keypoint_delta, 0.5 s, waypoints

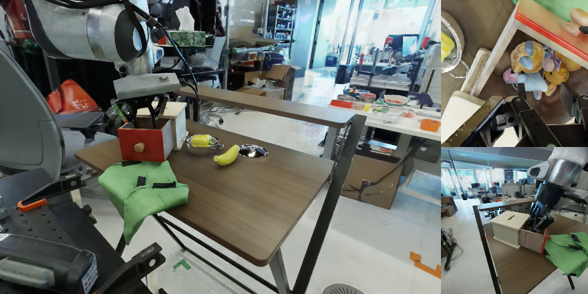R -204 235 663, -4 96 29, -89 10 -45, 44. Camera 323, 1 40 91, 100 -3 0

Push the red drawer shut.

R503448495508507480494501490
